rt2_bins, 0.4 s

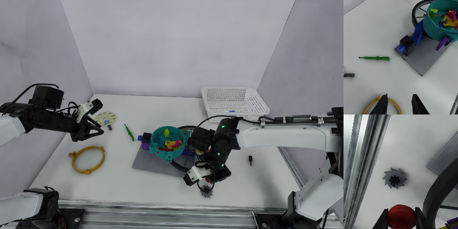R 133 -139 91, 0 1 -100, 90 43 1, 34. L 247 282 211, 44 -60 -67, -81 -59 -1, 25. Camera -174 11 666, 75 0 -66, 2 -100 2

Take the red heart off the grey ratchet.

0 142 93 125 129 130 128 255 128 128 128 128 128 128 191
